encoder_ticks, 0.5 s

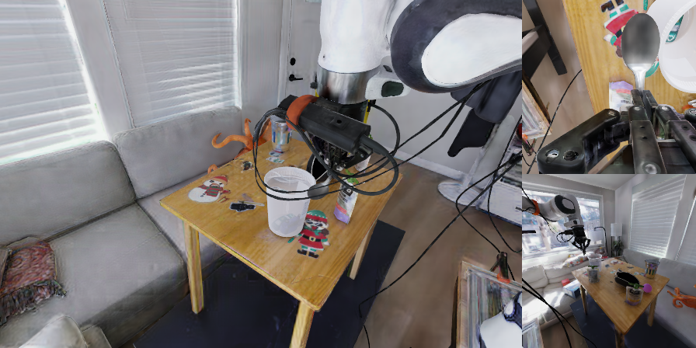R joints -13 -12 33 -110 -6 97 125, 470 143 193, 1 -22 -98, 97 -23 6, 7. Camera 348 604 468, 46 -71 -53, -83 -55 2
1896,1917,2426,793,1975,3147,3468,7

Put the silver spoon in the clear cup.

1979,2197,2523,1073,1617,2882,3533,0
